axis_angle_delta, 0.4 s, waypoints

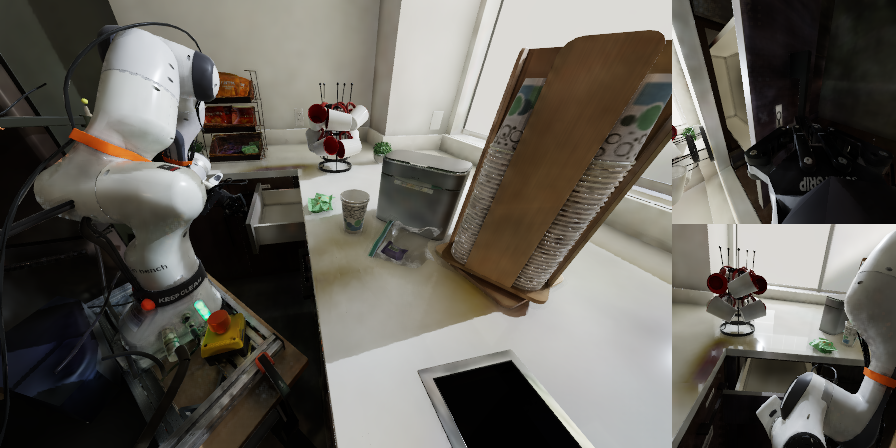R 402 349 -113, 53 -48 -70, -51 47 -72, 13. Camera -71 -508 412, 68 49 -55, 59 -81 1

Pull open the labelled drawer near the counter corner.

position: -9.0 8.8 -0.2; rotation: 0.26 0.85 -0.46 1.1; gripper: 0.3
